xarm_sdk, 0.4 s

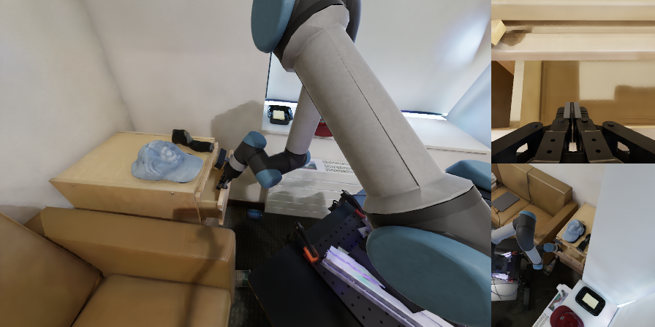R 547 202 -59, 30 39 -87, 80 -60 1, 1. Camera 73 411 500, 62 -45 -64, -55 -83 5
arm.set_servo_cartesian([547.1, 201.5, -58.6, 179.6, -29.2, 53.3])
arm.set_gripper_position(13)

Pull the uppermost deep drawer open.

arm.set_servo_cartesian([525.7, 175.2, -62.8, 179.9, -24.1, 53.2])
arm.set_gripper_position(3)
